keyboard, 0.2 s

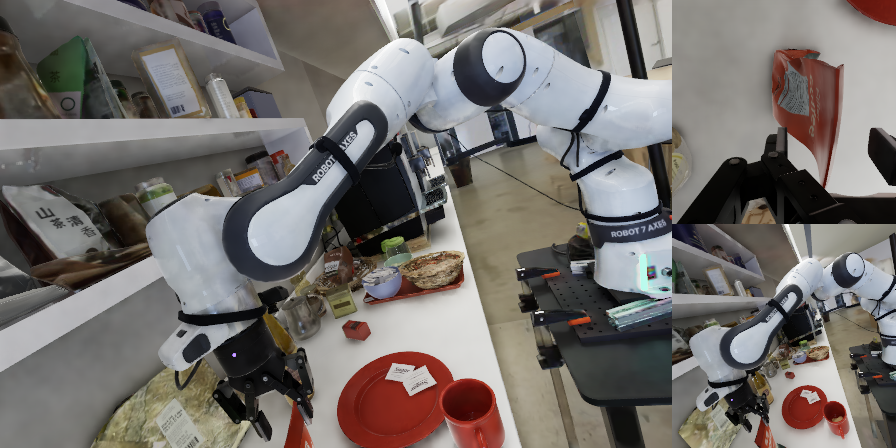R -205 323 394, 3 100 -1, 100 -3 2, 60. Camera 531, -8 19 98, 93 37 0

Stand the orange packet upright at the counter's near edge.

> d3 f13 w1 x1
